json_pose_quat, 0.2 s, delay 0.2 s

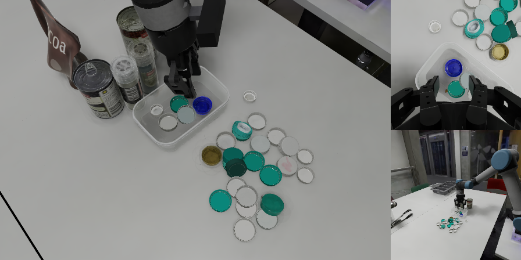R 590 41 96, -14 18 -98, 79 61 0, 46. Camera 808 298 547, -30 -34 -89, -74 67 -1
{"arm": {"position": [0.590, 0.041, 0.096], "rotation": [0.100, -0.436, -0.893, -0.050], "gripper": 0.046}}

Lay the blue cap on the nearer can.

{"arm": {"position": [0.577, 0.056, 0.029], "rotation": [0.108, -0.397, -0.910, -0.047]}}
